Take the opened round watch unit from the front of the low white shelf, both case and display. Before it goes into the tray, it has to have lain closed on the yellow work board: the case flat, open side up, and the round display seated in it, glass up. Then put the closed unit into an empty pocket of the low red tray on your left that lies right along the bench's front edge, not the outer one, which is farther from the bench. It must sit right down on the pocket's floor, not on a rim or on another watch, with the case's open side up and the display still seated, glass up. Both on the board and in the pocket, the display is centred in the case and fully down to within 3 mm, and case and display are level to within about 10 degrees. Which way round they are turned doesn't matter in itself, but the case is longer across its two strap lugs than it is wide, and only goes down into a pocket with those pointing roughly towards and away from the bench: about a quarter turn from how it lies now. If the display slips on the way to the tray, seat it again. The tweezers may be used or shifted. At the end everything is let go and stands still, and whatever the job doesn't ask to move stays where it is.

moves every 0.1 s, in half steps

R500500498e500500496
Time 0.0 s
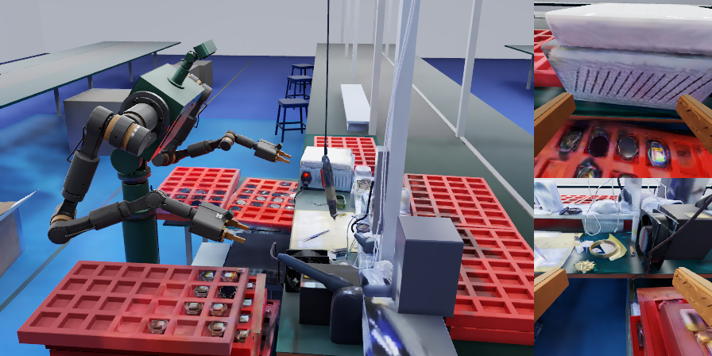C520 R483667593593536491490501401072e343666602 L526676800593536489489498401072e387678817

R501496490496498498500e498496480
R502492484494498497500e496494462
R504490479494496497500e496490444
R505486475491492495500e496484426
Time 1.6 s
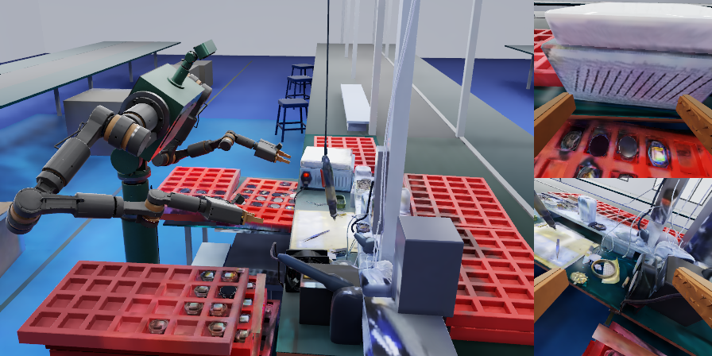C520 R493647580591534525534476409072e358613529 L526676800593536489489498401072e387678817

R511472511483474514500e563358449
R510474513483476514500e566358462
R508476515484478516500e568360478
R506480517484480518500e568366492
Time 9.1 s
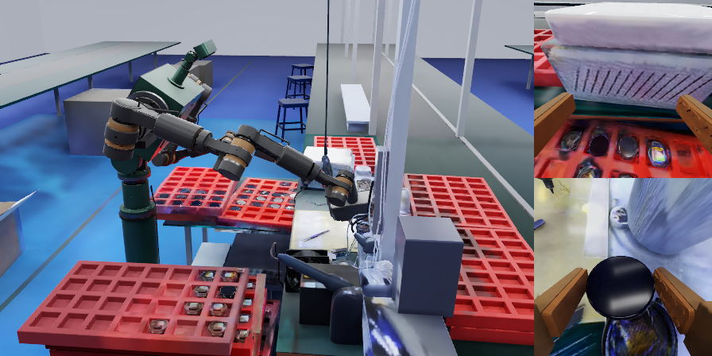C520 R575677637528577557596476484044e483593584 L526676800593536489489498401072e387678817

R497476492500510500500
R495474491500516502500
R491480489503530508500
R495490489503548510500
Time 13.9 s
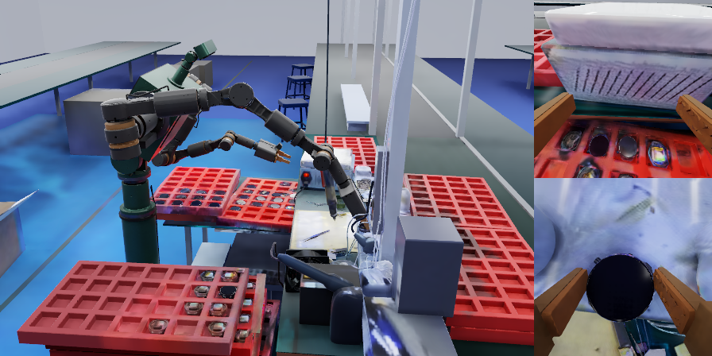C520 R580675627550586499498500400044e480569622 L526676800593536489489498401072e387678817

hold
hold
R500500500500500500522
R500500500500500500522
R500500500500500500513
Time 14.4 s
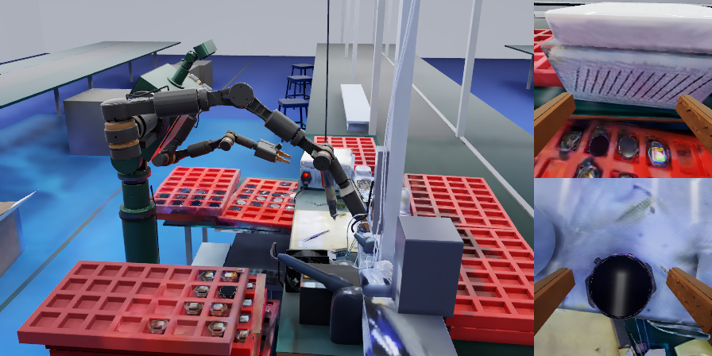C520 R580675627550586499498500400065e480569622 L526676800593536489489498401072e387678817

hold
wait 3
R498502500
R498506502
R498510502
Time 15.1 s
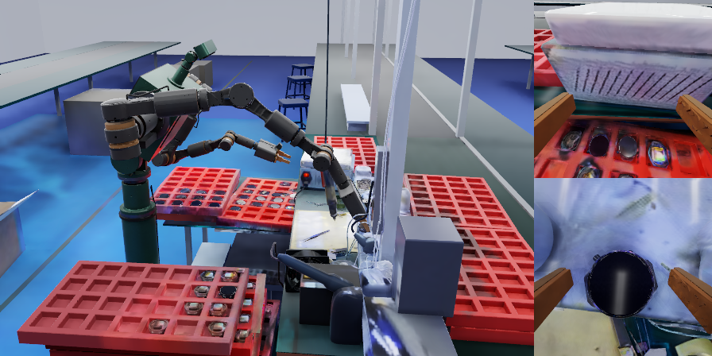C520 R580676627550587499498500400066e480569622 L526676800593536489489498401072e387678817

R496514502500498500500
R498512500
R498508500
R500504500
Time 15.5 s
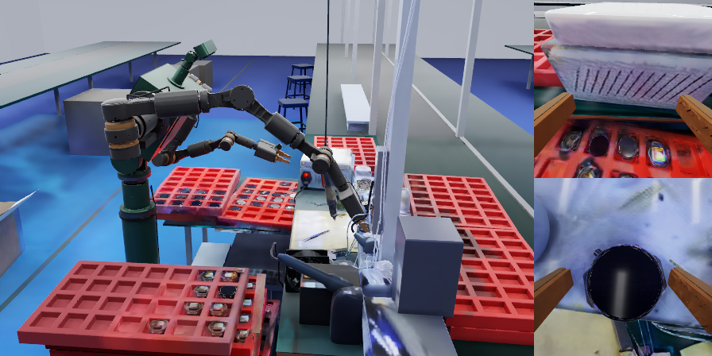C520 R580678628550587499499500400066e480570622 L526676800593536489489498401072e387678817

hold
hold
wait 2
R498500500500500500495
R500500500500500500495
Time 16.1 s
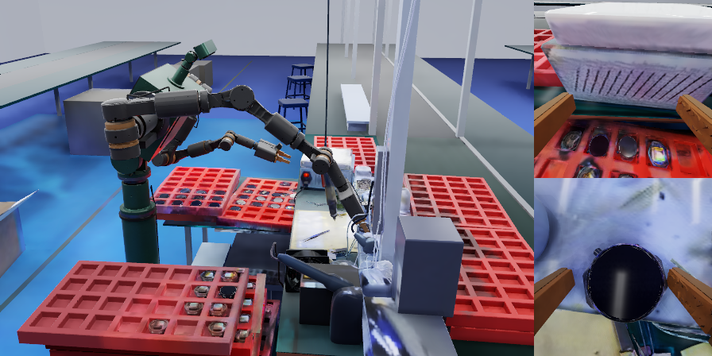C520 R580678628550587499499500400063e480570622 L526676800593536489489498401072e387678817

R500500500500500500493
R500500500500500500493
R500500500500500500493
R500500500500500500493
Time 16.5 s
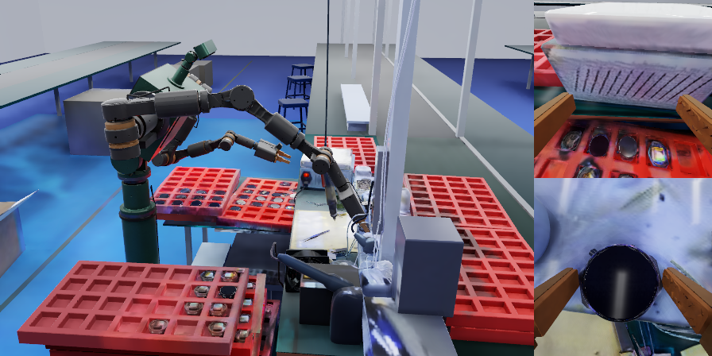C520 R580678628550586499499500400056e480570622 L526676800593536489489498401072e387678817

R500500500500500500493
R500500500500500500495
R500500500500500500507
hold
